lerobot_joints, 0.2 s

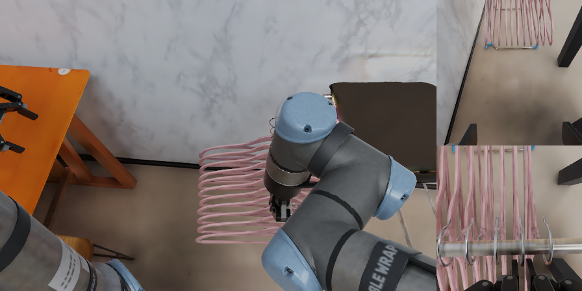R joints -37 -86 -127 -57 90 -222, 349 -69 111, -1 -1 -100, -100 -7 1, 12. L joints -37 -102 -100 -101 65 146, 442 479 178, 4 -64 -76, -100 -7 1, 87. Camera 74 30 761, 54 5 -84, 8 -100 0
{"right_j1.pos": -37.4, "right_j2.pos": -86.3, "right_j3.pos": -126.5, "right_j4.pos": -57.5, "right_j5.pos": 90.0, "right_j6.pos": -221.7, "right_grip.pos": 14, "left_j1.pos": -37.2, "left_j2.pos": -102.3, "left_j3.pos": -99.9, "left_j4.pos": -100.6, "left_j5.pos": 65.0, "left_j6.pos": 145.9, "left_grip.pos": 99}

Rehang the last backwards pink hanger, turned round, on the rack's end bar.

{"right_j1.pos": -37.8, "right_j2.pos": -82.4, "right_j3.pos": -119.8, "right_j4.pos": -67.8, "right_j5.pos": 90.0, "right_j6.pos": -222.1, "right_grip.pos": 24, "left_j1.pos": -37.2, "left_j2.pos": -102.3, "left_j3.pos": -99.9, "left_j4.pos": -100.6, "left_j5.pos": 65.0, "left_j6.pos": 145.9, "left_grip.pos": 100}
